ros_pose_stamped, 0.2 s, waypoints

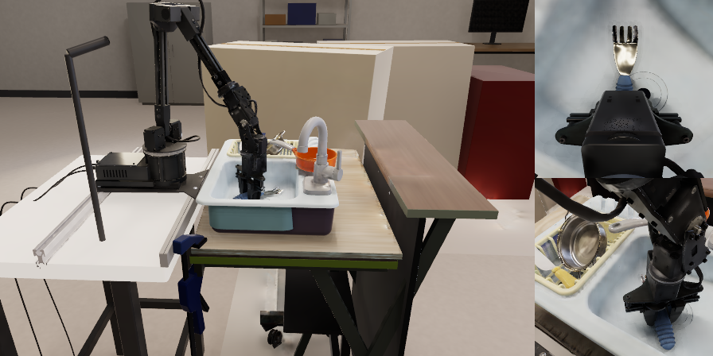R 200 -82 37, -1 0 -100, 61 -79 -1, 22. Camera 261 -900 421, -2 92 -39, 100 2 -1
pose: {position: {x: 0.2003, y: -0.0824, z: 0.0368}, orientation: {x: -0.947, y: -0.322, z: 0.003, w: 0.002}}
gripper: {position: 0.0224}

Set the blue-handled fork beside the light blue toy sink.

pose: {position: {x: 0.2016, y: -0.0833, z: 0.0569}, orientation: {x: -0.946, y: -0.323, z: 0.003, w: 0.001}}
gripper: {position: 0.0000}
